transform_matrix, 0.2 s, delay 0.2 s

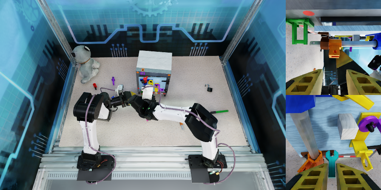R 364 11 128, 88 -14 -44, -14 -99 4, 8. L 354 95 115, 30 -95 0, 0 0 100, 30. Camera -151 34 984, 51 1 -86, 0 -100 -1
right matrix: 0.446 -0.140 0.884 0.364 -0.023 -0.989 -0.145 0.011 0.895 0.044 -0.444 0.128; gripper: 0.008
left matrix: 0.954 -0.001 0.300 0.354 0.300 0.003 -0.954 0.095 0.000 1.000 0.003 0.115; gripper: 0.030

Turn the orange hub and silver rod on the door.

right matrix: 0.434 0.080 0.897 0.333 0.064 -0.996 0.058 -0.004 0.899 0.033 -0.437 0.139; gripper: 0.000
left matrix: 0.956 0.000 0.292 0.357 0.292 0.003 -0.956 0.090 -0.001 1.000 0.003 0.115
